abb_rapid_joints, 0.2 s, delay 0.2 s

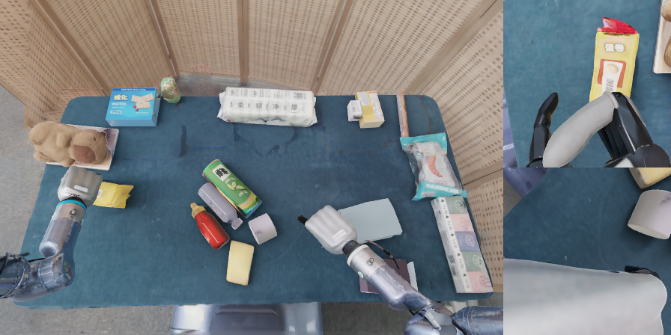R joints 51 -63 -12 -118 -64 58 -30, 326 -179 120, -20 16 -97, 64 77 -1, 88, tips -33 81 128, -50 156 132, -43 84 83, -61 79 76, -73 80 61. L joints -69 -61 25 -105 10 59 53, 400 451 137, -16 26 -95, 98 -3 -17, 84, tips 20 81 133, 32 154 141, 29 76 82, 46 81 73, 59 83 56. Camera 226 -9 858, 36 1 -93, 3 -100 0
T_ROB_R: MoveAbsJ [50.5,-63.1,-11.9,-117.9,-63.8,58.4,-30.2], vmax, fine, tool0;
T_ROB_R: g_MoveTo 88.2;
T_ROB_R: Set_thumb [-33.2,81.0,128.4];
T_ROB_R: Set_index [-49.9,155.9,131.7];
T_ROB_R: Set_middle [-43.1,84.2,82.6];
T_ROB_R: Set_ring [-60.6,79.2,76.5];
T_ROB_R: Set_little [-72.6,80.2,60.9];
T_ROB_L: MoveAbsJ [-69.1,-61.4,24.6,-105.0,10.3,58.9,52.8], vmax, fine, tool0;
T_ROB_L: g_MoveTo 83.7;
T_ROB_L: Set_thumb [19.8,80.9,132.7];
T_ROB_L: Set_index [31.5,153.6,141.4];
T_ROB_L: Set_middle [28.6,75.9,81.9];
T_ROB_L: Set_ring [46.0,81.4,72.8];
T_ROB_L: Set_little [59.2,82.8,56.0];

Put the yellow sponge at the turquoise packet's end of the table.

T_ROB_R: MoveAbsJ [63.0,-72.5,-8.5,-116.6,-62.5,51.6,-36.1], vmax, fine, tool0;
T_ROB_R: g_MoveTo 85.0;
T_ROB_R: Set_index [-49.9,156.1,131.6];
T_ROB_L: g_MoveTo 87.8;
T_ROB_L: Set_thumb [19.6,81.8,132.1];
T_ROB_L: Set_index [31.6,153.4,141.4];
